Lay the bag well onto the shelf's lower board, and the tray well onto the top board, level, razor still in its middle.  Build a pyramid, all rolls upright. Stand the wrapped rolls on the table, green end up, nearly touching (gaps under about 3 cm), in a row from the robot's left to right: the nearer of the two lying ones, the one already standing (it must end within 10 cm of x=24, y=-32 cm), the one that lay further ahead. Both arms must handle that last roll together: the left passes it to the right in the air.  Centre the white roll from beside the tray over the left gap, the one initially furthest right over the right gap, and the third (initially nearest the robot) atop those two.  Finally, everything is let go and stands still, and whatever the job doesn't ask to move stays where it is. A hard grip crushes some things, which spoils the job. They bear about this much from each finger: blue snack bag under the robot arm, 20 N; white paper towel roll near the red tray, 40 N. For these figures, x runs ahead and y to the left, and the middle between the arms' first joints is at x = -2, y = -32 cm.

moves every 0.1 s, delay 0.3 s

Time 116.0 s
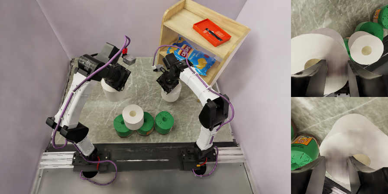C559 R532695376476594522565498576036 L473657359532585542580500440035

R489469464
R487468460503499501490
R490470458503500501490
R489471452503500501490
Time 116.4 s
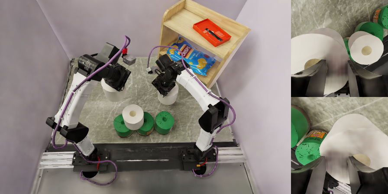C559 R527690367478596520564499577036 L473657359532585542580500440035

R488475447503499502490
R489479446502499503490
R495485452
R496491454501502502490
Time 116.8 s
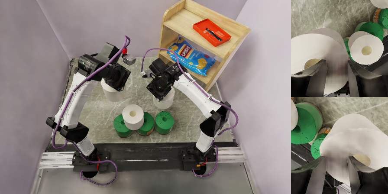C559 R520685357476595521561498579036 L473657359532585542580500440035

R495496456501502501490
R498498465
R496498471502502502490
R496499479503503504490
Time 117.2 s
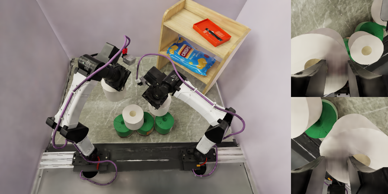C559 R515683343473594520559499580036 L473657359532585542580500440035

R499500483503503503490
R500502485503502503490
R501503489503502503490
R502504492503502503490
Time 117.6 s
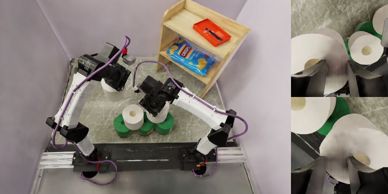C559 R512685336473594519559500581036 L473657359532585542580500440035

R503503493503501503490
R503502495504501503490
R504501496504500503490
R505500496503500503490
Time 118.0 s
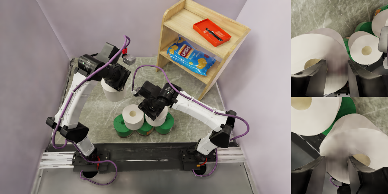C559 R511688334473594519560501580036 L473657359532585542580500440035

R505499496503500502490
R505499496503500502490
R506497496503500502490
R506496495503500502490
